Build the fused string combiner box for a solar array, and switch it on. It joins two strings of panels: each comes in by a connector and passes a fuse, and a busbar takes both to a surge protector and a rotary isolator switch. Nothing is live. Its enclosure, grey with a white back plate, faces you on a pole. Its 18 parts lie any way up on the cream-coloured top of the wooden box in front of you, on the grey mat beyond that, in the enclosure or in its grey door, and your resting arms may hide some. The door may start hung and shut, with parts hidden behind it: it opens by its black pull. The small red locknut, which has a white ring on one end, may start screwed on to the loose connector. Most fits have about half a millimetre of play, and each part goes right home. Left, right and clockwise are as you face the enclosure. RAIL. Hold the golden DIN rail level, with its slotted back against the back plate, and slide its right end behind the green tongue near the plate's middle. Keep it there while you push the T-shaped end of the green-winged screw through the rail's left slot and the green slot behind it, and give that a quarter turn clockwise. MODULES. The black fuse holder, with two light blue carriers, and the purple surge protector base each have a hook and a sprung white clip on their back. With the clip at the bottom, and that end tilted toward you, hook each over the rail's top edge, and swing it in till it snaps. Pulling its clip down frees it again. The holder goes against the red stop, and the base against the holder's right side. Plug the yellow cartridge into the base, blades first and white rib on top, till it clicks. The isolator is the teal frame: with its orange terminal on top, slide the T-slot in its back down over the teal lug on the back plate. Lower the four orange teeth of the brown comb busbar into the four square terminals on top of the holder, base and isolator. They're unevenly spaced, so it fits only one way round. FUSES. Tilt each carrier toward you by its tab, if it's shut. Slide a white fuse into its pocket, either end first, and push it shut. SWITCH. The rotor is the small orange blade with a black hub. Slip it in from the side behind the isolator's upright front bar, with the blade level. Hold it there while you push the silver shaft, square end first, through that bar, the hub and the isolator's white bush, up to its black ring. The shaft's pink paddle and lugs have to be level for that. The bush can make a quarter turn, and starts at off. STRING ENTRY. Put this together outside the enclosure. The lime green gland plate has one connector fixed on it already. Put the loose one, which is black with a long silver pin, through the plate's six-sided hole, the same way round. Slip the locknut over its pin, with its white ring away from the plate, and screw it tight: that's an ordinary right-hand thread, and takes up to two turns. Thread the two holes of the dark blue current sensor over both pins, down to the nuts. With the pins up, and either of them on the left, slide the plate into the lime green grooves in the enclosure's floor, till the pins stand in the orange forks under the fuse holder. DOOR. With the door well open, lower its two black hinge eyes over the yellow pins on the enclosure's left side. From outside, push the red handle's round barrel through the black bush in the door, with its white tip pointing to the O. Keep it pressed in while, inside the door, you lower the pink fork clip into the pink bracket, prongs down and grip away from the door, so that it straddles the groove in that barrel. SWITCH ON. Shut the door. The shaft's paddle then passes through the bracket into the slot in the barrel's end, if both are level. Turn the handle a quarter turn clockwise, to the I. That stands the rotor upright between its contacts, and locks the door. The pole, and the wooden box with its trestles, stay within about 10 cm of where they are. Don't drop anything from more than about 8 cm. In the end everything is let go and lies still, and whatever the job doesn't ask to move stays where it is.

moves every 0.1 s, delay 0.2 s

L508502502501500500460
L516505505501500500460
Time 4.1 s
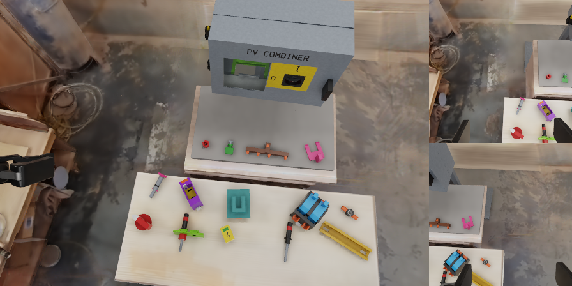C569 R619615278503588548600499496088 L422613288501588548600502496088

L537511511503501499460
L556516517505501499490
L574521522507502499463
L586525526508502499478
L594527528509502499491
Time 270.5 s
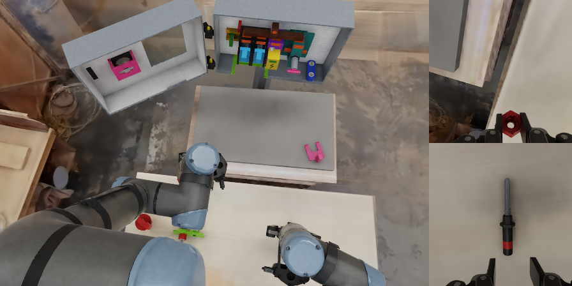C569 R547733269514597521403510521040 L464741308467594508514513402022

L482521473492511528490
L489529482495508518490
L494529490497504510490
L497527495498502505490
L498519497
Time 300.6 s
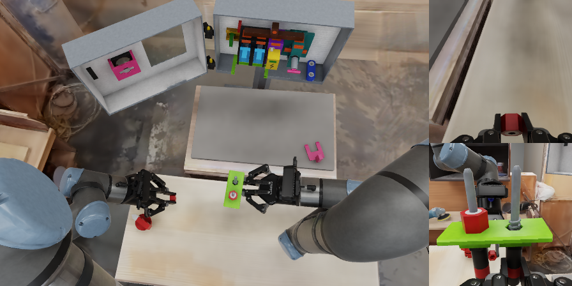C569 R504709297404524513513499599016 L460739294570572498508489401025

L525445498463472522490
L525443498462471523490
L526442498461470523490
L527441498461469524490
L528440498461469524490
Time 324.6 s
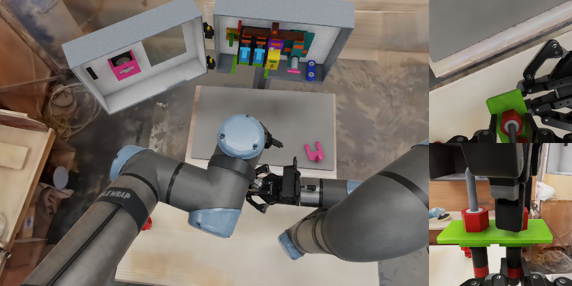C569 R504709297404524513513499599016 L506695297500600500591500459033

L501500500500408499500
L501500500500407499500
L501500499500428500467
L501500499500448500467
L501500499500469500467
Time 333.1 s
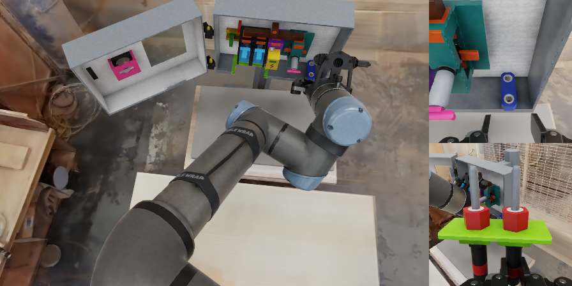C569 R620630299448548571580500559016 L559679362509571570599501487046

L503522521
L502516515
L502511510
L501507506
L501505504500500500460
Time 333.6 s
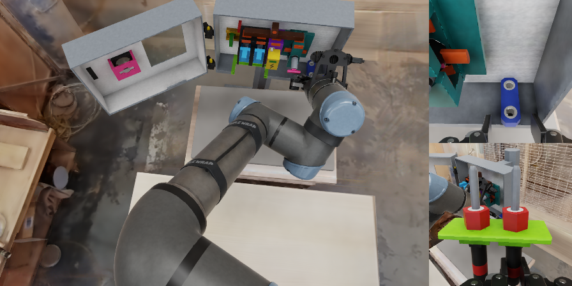C569 R620630299448548571580500559016 L560685368508570571599501488046

L502504502500500500460
L502503501500500500460
L501503501
L501502500500500500464
L501502500500500500478
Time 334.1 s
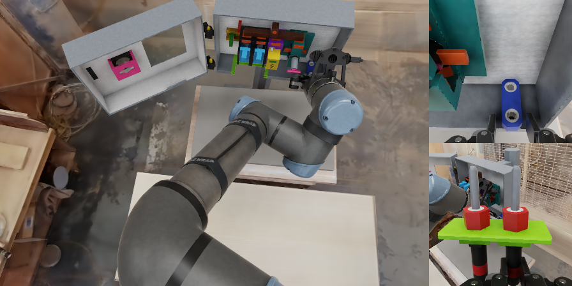C569 R620630299448548570580500559016 L560686369508570571599501488029

L501502500500500500478
L500502500500500500478
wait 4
R495508503500499501490
R489516506499497502490
R475536512497494504490
R462553517494490506490
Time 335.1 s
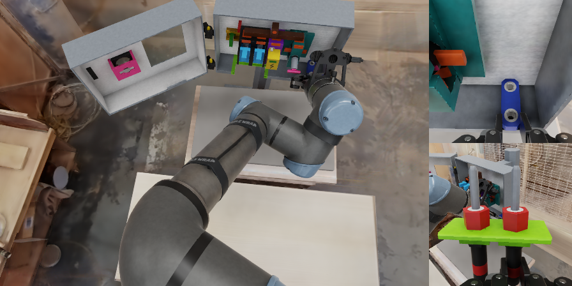C569 R619631299448548570580500560016 L560686369508570571599500488022

R451568519493488507490 L499498499
R443578518491487508490 L499494499
R439583513491486508490 L498493486
R436586508490486508490 L496492473
R435587502490486508490 L494491460
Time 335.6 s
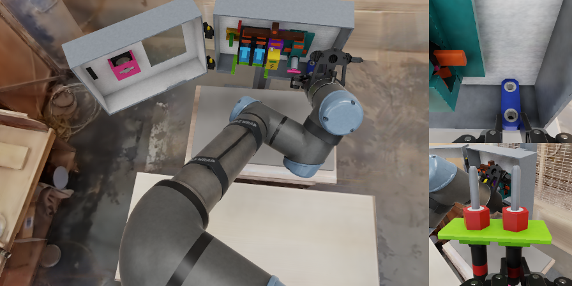C569 R609646304439548562574508567016 L560686369508570571599501488022

R434588496490486508490 L492491451
R433587490491486507490 L481489442
R432586486491486506490 L472486436500501500490
R430583481493486506490 L458482430500502499490
R429581478494485505490 L447479426500503499490
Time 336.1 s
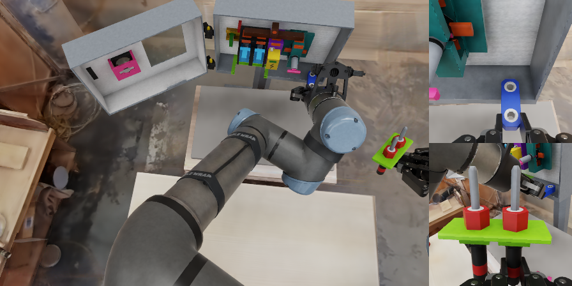C569 R589672304427548548563521575016 L558685358508571570599501488022

R425576478496485504490 L440477423500504499490
R421572478498484504490 L435476422500504499490
R415565482502483503490 L433475421500504499490
R410558486506482504490 L432475421501504499490
R404548493511482504490 L431475420501503498490
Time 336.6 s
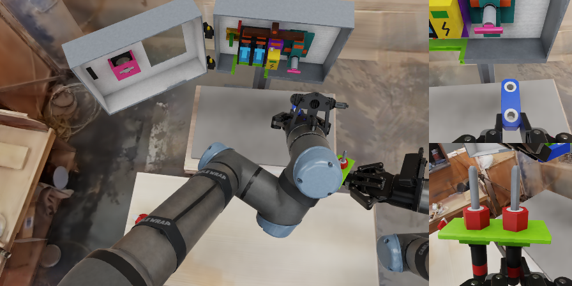C569 R568695299418547533549527583016 L544679336511571570599500485022

R400539498514482505490 L431476420501503498490
R397528501517483506490 L431476420500503498490
R394518503519483508490 L431476420500504499490
R393508503521484509490 L432477420500504499490
R393501503521484510490 L432478420500504499490
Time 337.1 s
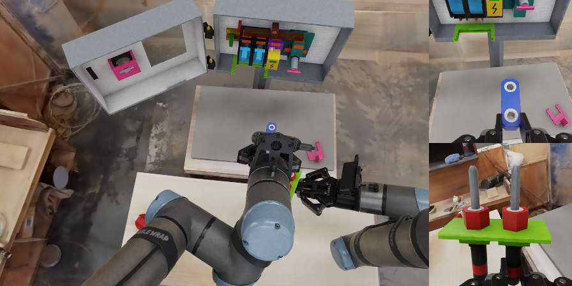C569 R539709297411540522532519593016 L524671312514570570598499481022

R409497501518487510490 L445488434500503499490
R424495500515489508490 L457498448
R449496499510493506490 L472511466
R468498499506496504490 L483520480
R483499499503498502490 L491525489
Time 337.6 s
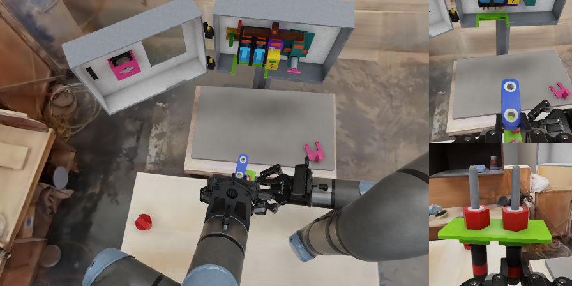C569 R510710298405527515516503599016 L506666291517570569597498478022

R491500499 L495528495
R496500499 L497530497
R498501500 L498530498
L499525499
L499520499
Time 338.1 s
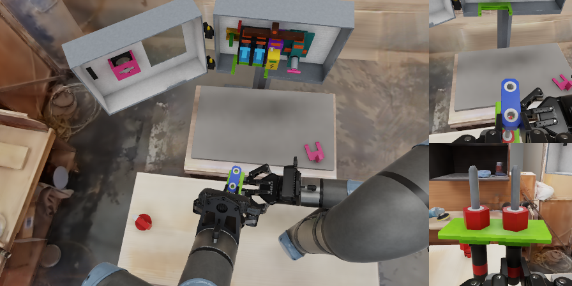C569 R505709297404524513514499599016 L504673287518570569597497477022

L499513499
L499508499
L499504499
L499502499
hold
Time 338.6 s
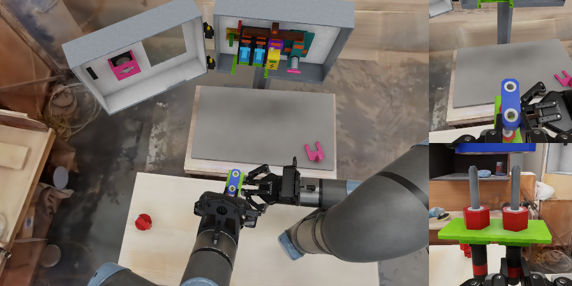C569 R504709297404524513514499599016 L503679287518570569597497477022

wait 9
L500501500
L500502500
L500503500
L499504500500499500490
L499504500
L499504500
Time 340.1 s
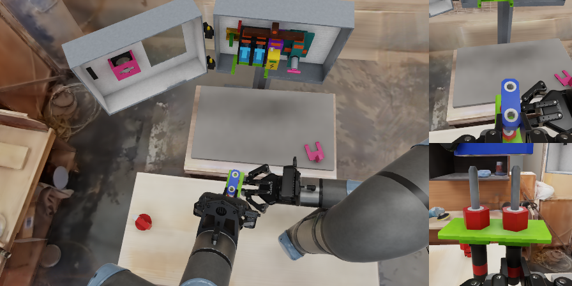C569 R504709297404524513514499599016 L503679287518570569597497477022

L499504500
L500504500
L500504500
L500503499
L500503499
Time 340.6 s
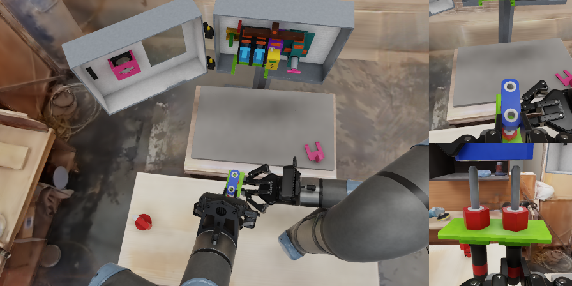C569 R504709297404524513514499599016 L503680287517570569598497478022

L500503499
L500503500
L500503500
L500503500
L500503500
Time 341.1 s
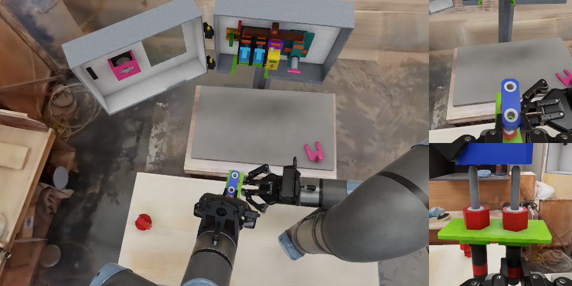C569 R504709297404524513514499599016 L503681287517570569598497478022

L500504500
L500504500
L500504500
L500504500
L500504500
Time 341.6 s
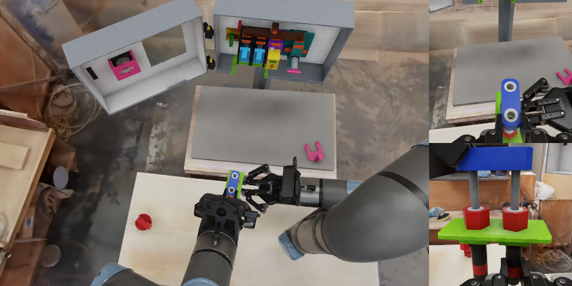C569 R504709297404524513514499599016 L503682287517570569598497478022

L500504500
L500504500
L500503500
L500503500
L500503500
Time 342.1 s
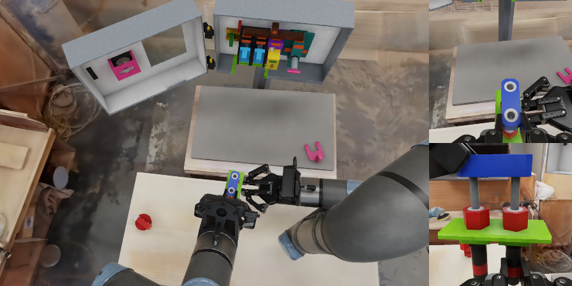C569 R504709297404524513514499599016 L503683287517570569598497478022

L500504500
L500504500
L500504500
L500504500
L500504500
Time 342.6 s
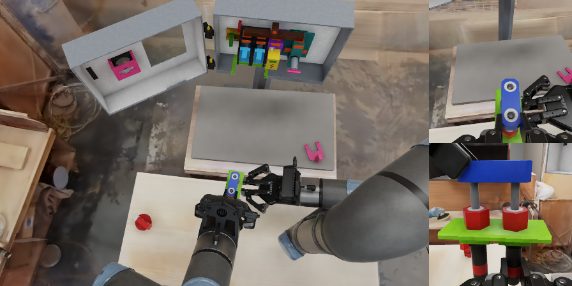C569 R504709297404524513514499599016 L503684287517570569598497478022

L500504500
L500504500
L500504500
L500504500
L500504500
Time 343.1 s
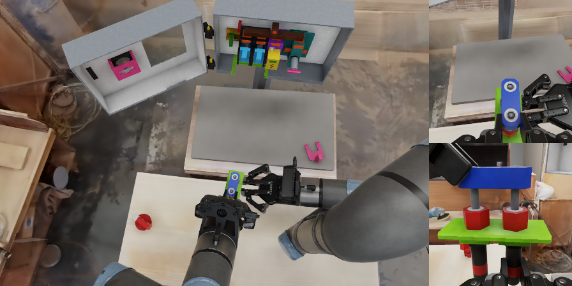C569 R504709297404524513514499599016 L503685287517570569598497478022

L500504500
L500504500
L500504500
L500504500
L500504500
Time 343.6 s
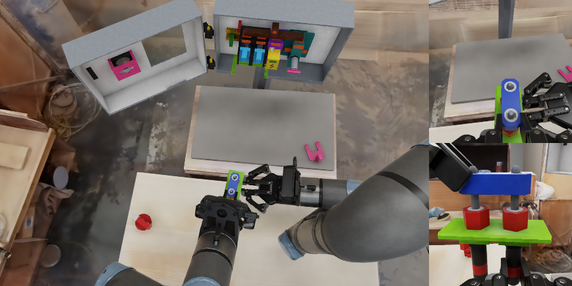C569 R504709297404524513514499599016 L503687287517570569598497478022

L500504500
L500504500
L500504500
L500504500
L500504500
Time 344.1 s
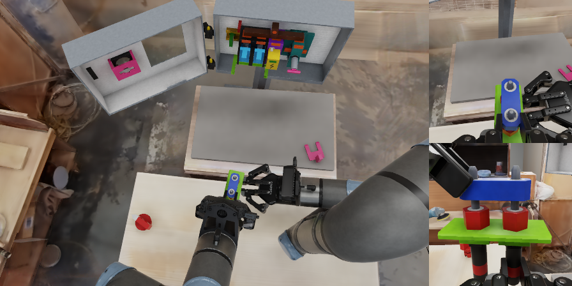C569 R504709297404524513514499599016 L503688287517570569598497478022

L500504500
L500504500
L500504500
L500504500
L500503500
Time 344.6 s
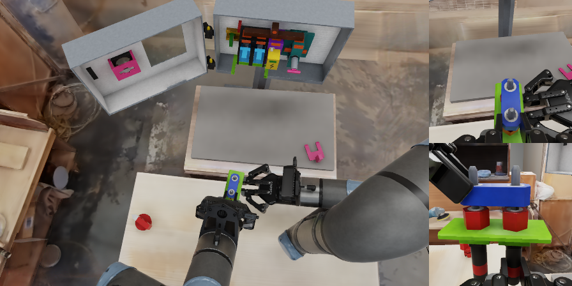C569 R504709297404524513514499599016 L503689287517570569598497478022

L500503500
hold
hold
hold
hold
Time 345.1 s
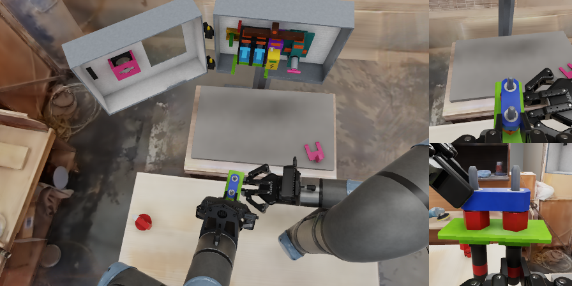C569 R504709297404524513514499599016 L503690287517570569598497478022

hold
hold
L500500500500500500514
L500499499500500500508
L500499499500500500508
L500499499500500500508
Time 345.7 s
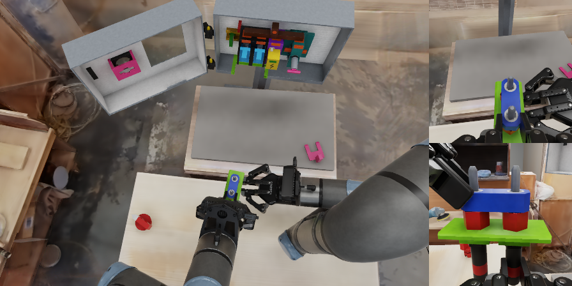C569 R504709297404524513514499599016 L503690287517570569598497478022

L500499500500500500507
hold
hold
hold
L499496497
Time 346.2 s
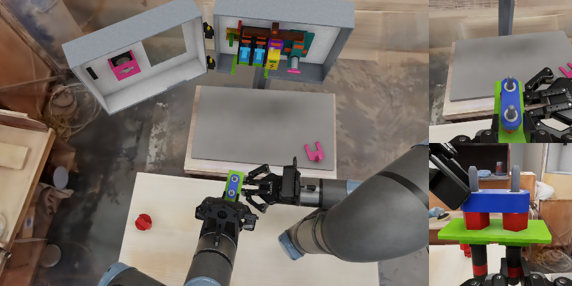C569 R504709297404524513514499599016 L503690287517570569598497478029

L498493493
L495483483
L493474473
L484465475501502499500
L476458480503504498500
R501499506500504500490 L461453497506508497500
R503498512500508500490 L450450514509512496500
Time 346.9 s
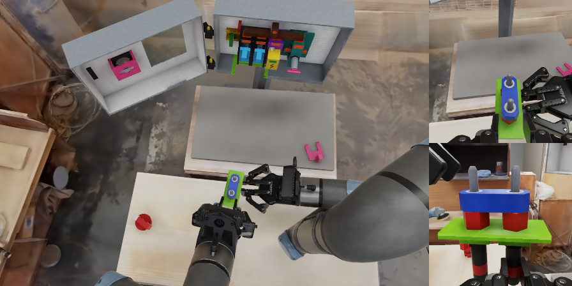C569 R504709297404524513514499599016 L501683281518569570597497478029

R506496529501519501490 L441448527511515496500
R510495544501529501490 L437447534513516495500
R513493558501538501490 L434446538514517495500
R517492568501545501490 L433444540515517495500
R519491573501548501490 L431443542516517494500
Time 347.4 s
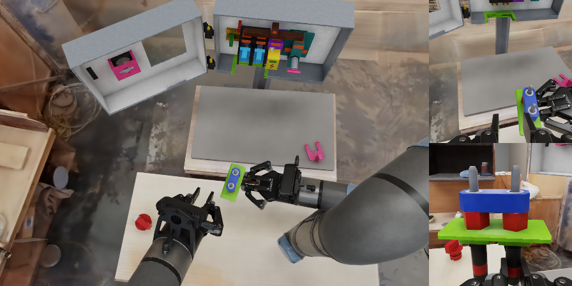C569 R505709303407524526527499596016 L487669286529563572594496466029

R521490576501550502490 L430440544517517494500
R521489576501551502490 L431440543517517494500
R522489576501552502490 L432441542516516494500
R522489577501552502490 L442450534514513495500
R522489577501553502490 L453460528511510496500
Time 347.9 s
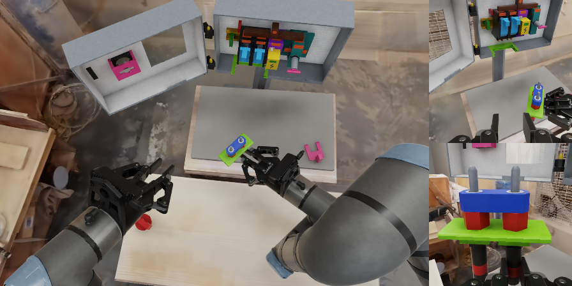C569 R510707326430523568569498572016 L467654298546551573585497448029

R523489578501554502490 L468473519507506497500
R523488578501554501490 L480483512505504498500
R521489574501546501490 L489491507502502499500
R519491570501539501490 L494495503
R515495557501526500490 L497498502
